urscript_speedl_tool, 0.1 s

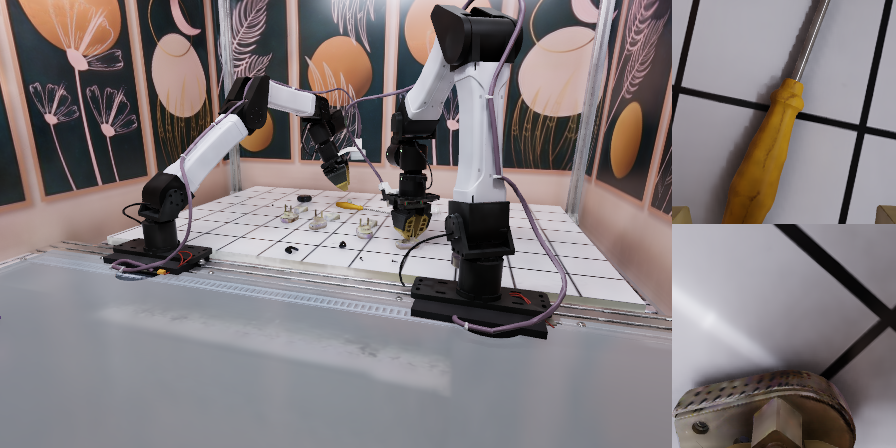R 164 263 828, 1 100 -3, 92 1 39, 12. L 28 215 1164, 45 89 0, -11 5 -99, 50. Camera 295, 0 28 96, 100 0 0

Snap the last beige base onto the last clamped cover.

speedl(in_tool([-0.023, -0.007, -0.031, 0.01, -0.12, 0.00]), a=5) # right
rq_move(255) # right
speedl(in_tool([0.006, 0.016, -0.014, -0.09, -0.03, 0.01]), a=5) # left
rq_move(119) # left
